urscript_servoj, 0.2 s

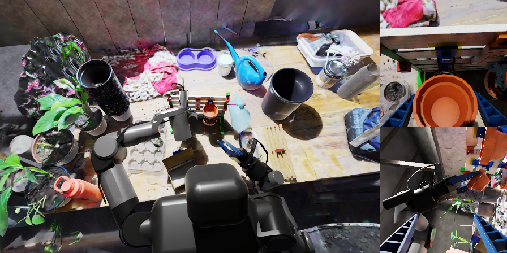R joints 24 -32 0 -125 -148 40 -121, 318 -126 228, 66 69 31, 29 15 -94, 81. L joints -95 46 -68 -102 63 80 16, 495 30 193, 58 -7 -81, -12 -99 0, 78. Camera 19 30 1137, 39 -2 -92, -9 -100 -2
servoj([0.4176, -0.5531, 0.0015, -2.1837, -2.5781, 0.6990, -2.1125]) # right
rq_move(50) # right
servoj([-1.6666, 0.8015, -1.1831, -1.7840, 1.0995, 1.4009, 0.2833]) # left
rq_move(57) # left

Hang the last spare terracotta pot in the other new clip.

rq_move(48) # right
servoj([-1.6577, 0.7990, -1.1774, -1.7877, 1.0910, 1.4044, 0.2826]) # left
rq_move(162) # left
